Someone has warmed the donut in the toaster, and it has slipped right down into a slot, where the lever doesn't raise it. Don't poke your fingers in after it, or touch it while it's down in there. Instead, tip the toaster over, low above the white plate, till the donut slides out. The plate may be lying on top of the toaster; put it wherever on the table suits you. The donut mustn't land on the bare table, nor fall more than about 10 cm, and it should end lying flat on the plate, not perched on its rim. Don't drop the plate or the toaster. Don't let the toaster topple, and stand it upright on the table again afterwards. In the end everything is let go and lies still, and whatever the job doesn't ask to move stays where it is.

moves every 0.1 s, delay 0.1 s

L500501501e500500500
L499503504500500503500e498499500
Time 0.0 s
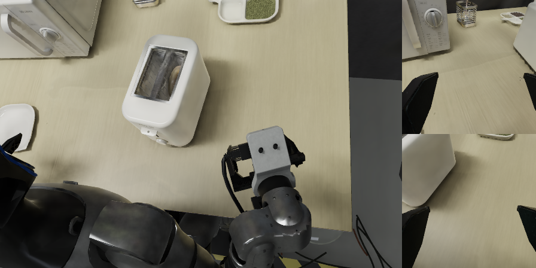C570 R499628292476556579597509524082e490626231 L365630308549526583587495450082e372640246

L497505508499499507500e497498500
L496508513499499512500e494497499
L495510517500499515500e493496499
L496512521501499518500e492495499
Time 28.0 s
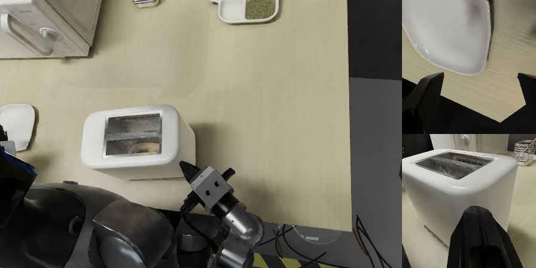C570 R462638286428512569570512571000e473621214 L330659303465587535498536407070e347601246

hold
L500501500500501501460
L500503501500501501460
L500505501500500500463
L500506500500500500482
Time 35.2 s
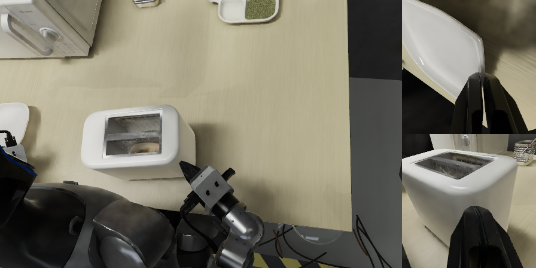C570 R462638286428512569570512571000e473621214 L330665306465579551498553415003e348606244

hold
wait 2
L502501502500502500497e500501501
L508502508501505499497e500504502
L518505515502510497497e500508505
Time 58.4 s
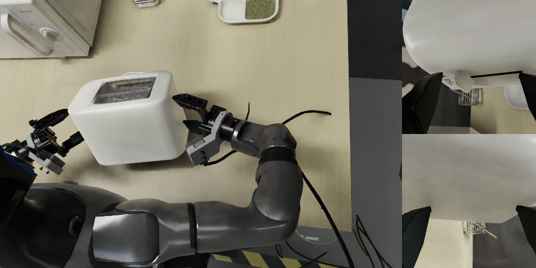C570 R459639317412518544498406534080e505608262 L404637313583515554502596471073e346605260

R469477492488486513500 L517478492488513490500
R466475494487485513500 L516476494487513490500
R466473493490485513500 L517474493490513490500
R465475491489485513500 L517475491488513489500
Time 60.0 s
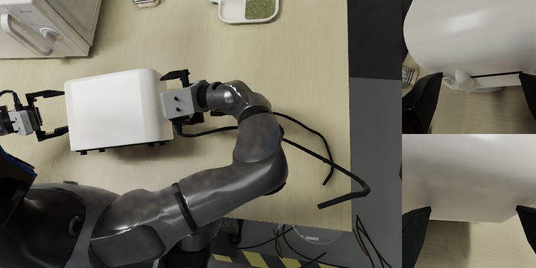C570 R450643323413545520494451587080e501600278 L395641320584543532505553415073e347599271

R457470495495488513500 L510473498498509489500
R458470495496488513500 L511473499499509489500
R459470495497488514500 L512474500500508489500
R461469495500489514500 L514473501504508489500
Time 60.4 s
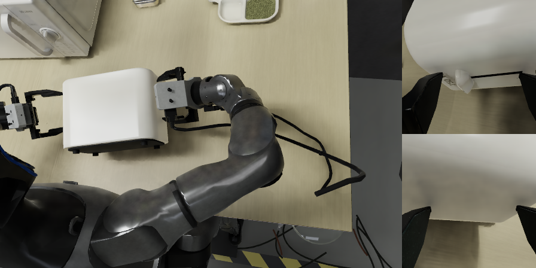C570 R448644323414549513494464593080e500599280 L393642320585546525505540408073e347600272

R462469495501489514500 L514473501504507490500
R461469496500489513500 L514474501503507490500
R461470497499489513500 L514475502502507490500
R462470497499489513500 L514475503502507489500
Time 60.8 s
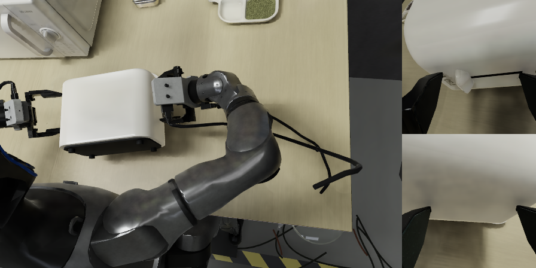C570 R446645323414550508494473596080e499599281 L391643320585548521506531405073e347601272

R462470497499489514500 L515475503503507489500
R463469498502490514500 L516474503506507489500
R464470498502490513500 L516474503506507490500
R464470498502490513500 L516473503505507489500
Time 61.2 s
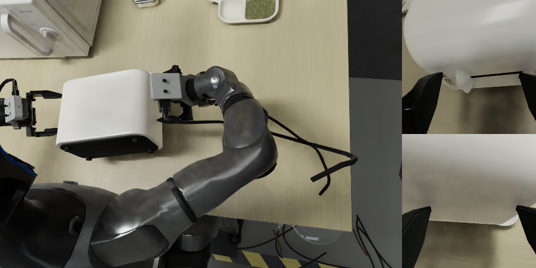C570 R445645322413550504494481598080e498600283 L390644320585549517506524403073e347603273

R464471498500490513500 L516474504503507489500
R464471499500490512500 L516475504503507489500
R464471499500490512500 L516476504503506489500
R464472499500490512500 L516476504503506490500
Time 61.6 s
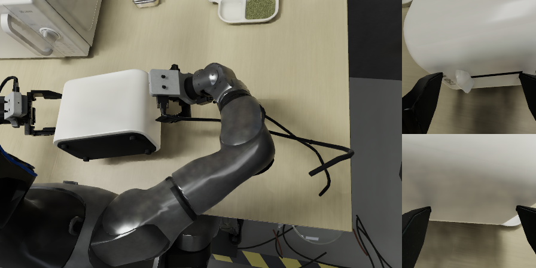C570 R444646322414550500493489599080e497600284 L389645320586550513506515401073e348604274

R465472498502491513500 L517475504505506489500
R466472499500491512500 L517475504503507489500
R465472499496491511500 L517475504499507488500
R465472499493490511500 L517476504496507489500
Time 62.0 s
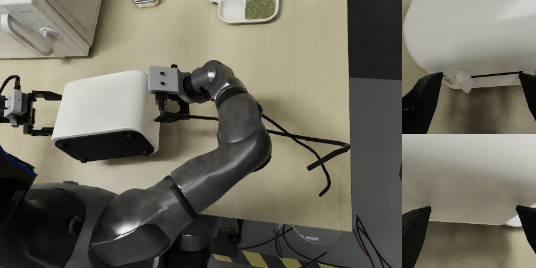C570 R444646322414550495494499600080e496600285 L389646320586551508506506400073e348605275

R466473499497491512500 L517476504499506489500
R467472499494491511500 L518476503496506488500
R468471500489491510500 L519475503491507487500
R468471500487491510500 L519474504489507487500
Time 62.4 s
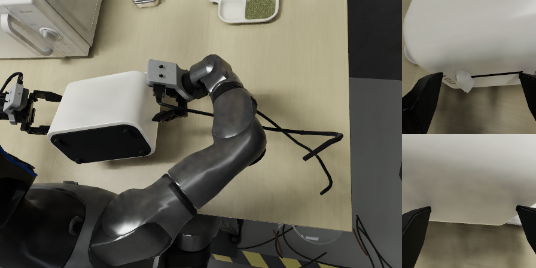C570 R443646322414550487494515599080e493600288 L388646320586551500506490401073e349606277

R469472500487492511500 L519474503489507487500
R469472500492492511500 L519475503494506487500
R469473500496492511500 L519475503498506487500
R469474501501492511500 L519475504503506487500
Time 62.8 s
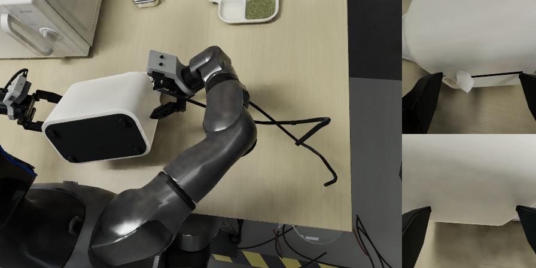C570 R443645321414546479494532595080e491601290 L388646319586550491506472404073e350607279

R469475501504492511500 L520475506506506488500
R469474501505492511500 L520475506507505488500
R469474501505492511500 L520475506507505488500
R469474501506492511500 L520475506508506487500
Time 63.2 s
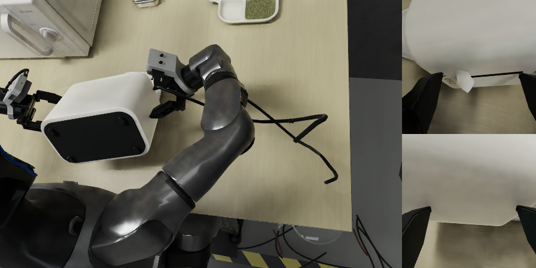C570 R443645321414546478494534594080e490601291 L388645319586549490506471405073e350607280

R469475501506493511500 L520475506508506487500
R469475501506493512500 L520475506508506487500
R469475501506492512500 L520475506508505488500
R469475501506492512500 L520475506508505488500
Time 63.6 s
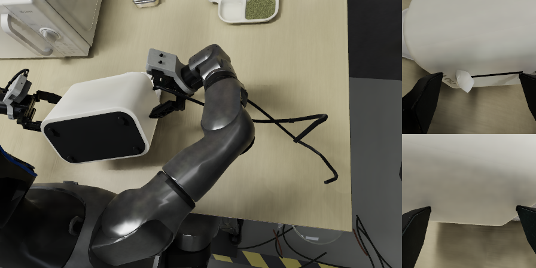C570 R443645321414546478494534594080e490601291 L388646319587549490506470405073e350607280

R469475501506492511500 L520475506508506488500
R470475500506493511500 L520475506508506487500
R470475500505493511500 L520475506508506487500
R469475501506492511500 L520475506508505488500
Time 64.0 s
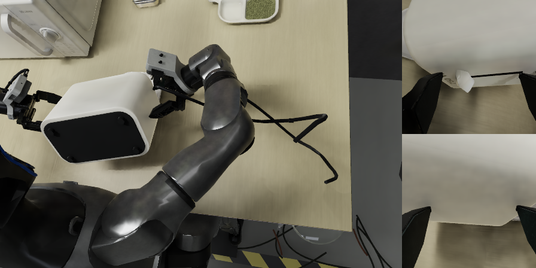C570 R443645321414546478494534594080e490601291 L388646319587549490505470405073e350607280

R469475501506492512500 L520475506508505488500
R469475501506492512500 L520475506508505488500
R470475501506493511500 L521475506508506487500
R470475501506493511500 L521475506508506487500
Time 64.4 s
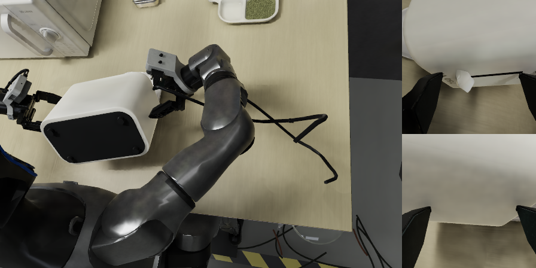C570 R443645321414546478494534594080e490601291 L388646319586549490506470405073e350607280

R470475501506492511500 L520475506508506487500
R469475501506492511500 L520475506508505488500
R469475501506492511500 L520475506508505488500
R470474501508493511500 L521474506510505488500
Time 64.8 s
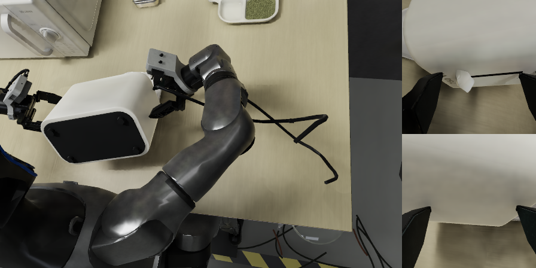C570 R443645321414546478494534594080e490600291 L388646319586549490506470405073e350607280

R470474502510493511500 L522472507512505487500
R472471501516493512500 L523469507518505487500
R474469500521493512500 L524464508523505487500
R475466499526492513500 L526461507528505487500
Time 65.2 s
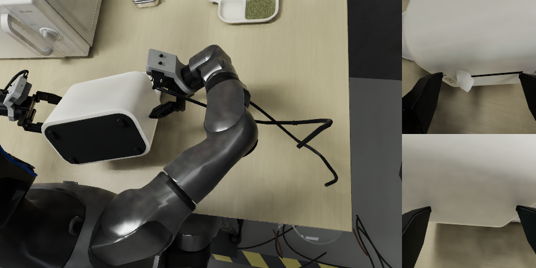C570 R444643321414547482494526596080e493599289 L389645319586551494506479402073e349605278

R475466499528492512500 L527459506531505488500
R476465499530492513500 L528458506534505488500
R477466498531492513500 L529457506535505487500
R478467498531493513500 L531457505535506487500
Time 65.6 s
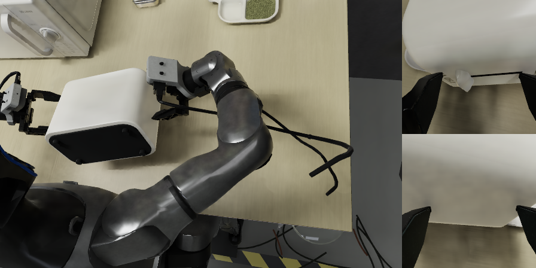C570 R446641321413549494493501600080e497598283 L391642318585552507506503400073e348600274

R478467498531492514500 L531458504536507487500
R477467498531492515500 L532459502536507487500
R477467497532491515500 L533459499536508487500
R477466495532491515500 L534457497535508486500
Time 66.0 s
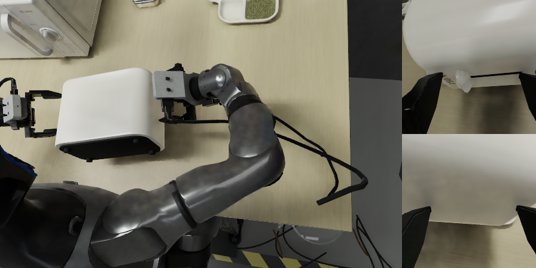C570 R449641321413548507493474596080e501598278 L394641318585549521506530405073e348596272

R477465494531491516500 L535456494534509485500
R476465493531490517500 L535457492533509485500
R476464492531489518500 L536457490532509484500
R477464490530489518500 L536457488531510484500
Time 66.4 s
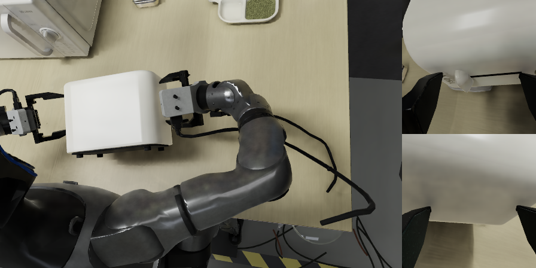C570 R452641320412544520494449586080e503599274 L397641318583545534505554416073e348593272

R478464488529489518500 L537456486530511483500
R478465486528490518500 L535458484529511485500
R478466483527490518500 L534462482528510486500
R478466480526489518500 L531465481526509487500
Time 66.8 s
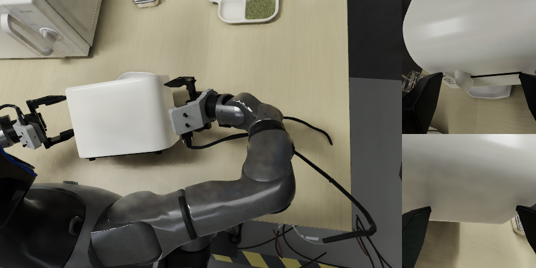C570 R455641319412536532496429570080e504602270 L400639316583535544504575434073e348592272

R478466479526489518500 L529468480525509487500
R476466481520488517500 L526468483519509487500
R477467480519489516500 L525470483519508488500
R478469478520489516500 L523473483520507489500
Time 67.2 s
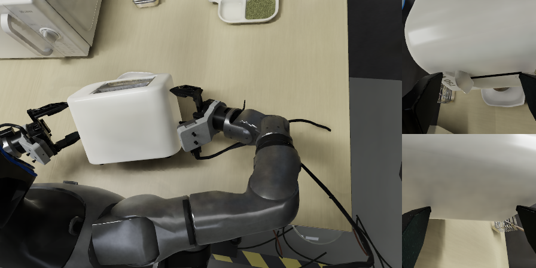C570 R458641317413529540497416554080e505604265 L403638313584525549502588452073e348592272

R477471479517489516500 L522474484517507489500
R479472481519490515500 L521474484519507489500
R482474480521491514500 L521475482521507490500
R481475482517491514500 L521476483518508490500
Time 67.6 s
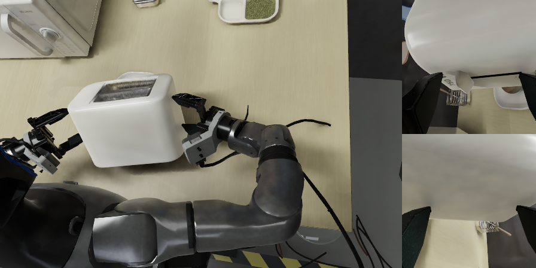C570 R460640313413519545499407538080e506607260 L405638309584516552501595469073e348594271

R483475484518491513500 L520476483519508490500
R484478482519492512500 L520477481520508490500
R484480482516492512500 L519479481517508491500
R484481484516493511500 L517479482517508491500
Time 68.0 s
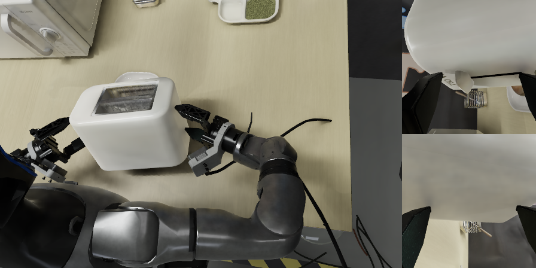C570 R461640310413510548499402520080e505609255 L406638306583507555500599487073e346599267

R484483485515493511500 L517481481516509491500
R484486484515493510500 L516483480515509492500
R484485485514493510500 L515483481514509492500e500510496
R484486486512493509500 L514485482512509492500
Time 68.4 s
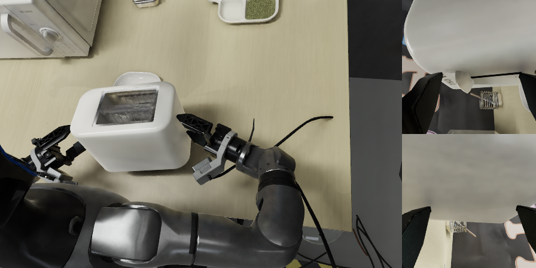C570 R462640307413502549500400506080e505611252 L407639303584500555499600502073e346603264

R484487487511493509500 L514486482511509492500
R484488488510493509500 L513486483510509492500
R484488489510494509500 L513486484510509492500
R484488490509494508500 L514487484509509493500
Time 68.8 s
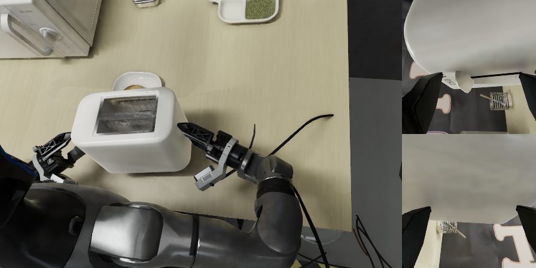C570 R462641304413498549500400496080e504613250 L407640301584494554499599511073e346606262

R485488490508494508500 L514487484508508493500
R485488491508494508500 L513486485508508493500
R484488492506493509500 L512486487506508493500
R484488493506493508500 L512487488506509493500
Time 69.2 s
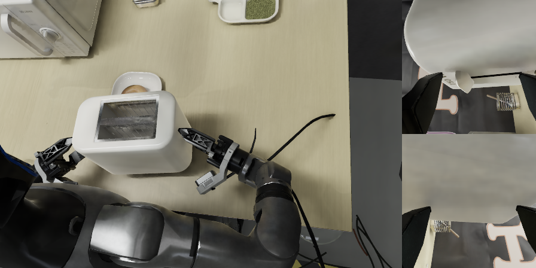C570 R462641303413494549501401489080e503614248 L407640300584491554499598518073e346608260

R485489492506494508500 L513488487505509493500
R485489492506494508500 L513488486506509493500
R485489492507494508500 L513488486506508493500
R485489493507494508500 L513489486507508493500
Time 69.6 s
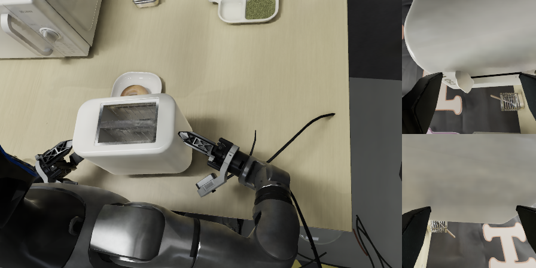C570 R463642302413492549500401485080e503615248 L407641299584489553499598522073e347610259

R485490492507494508500 L512489487507509494500
R485491492507494508500 L512489486506509494500
R485490493506494508500 L512489487506509494500
R485490493506494508500 L512490488506508494500
